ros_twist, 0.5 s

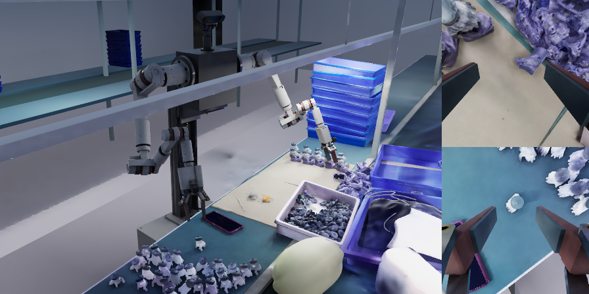R 581 -563 108, 37 -17 -91, -43 -90 0, 53. L 615 340 81, 39 10 -92, 75 -61 25, 78. Base. Camera 1627 -1484 892, -66 67 -34, 71 71 0

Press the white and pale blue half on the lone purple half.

right_twist: {linear: {x: 0.005, y: -0.002, z: -0.010}, angular: {x: 0.02, y: 0.05, z: 0.01}}
right_gripper: {position: 0.043}
left_twist: {linear: {x: 0.027, y: 0.024, z: -0.010}, angular: {x: -0.33, y: 0.26, z: 0.59}}
left_gripper: {position: 0.078}
cmd_vel: {linear: {x: 0.000, y: 0.000}, angular: {z: -0.002}}
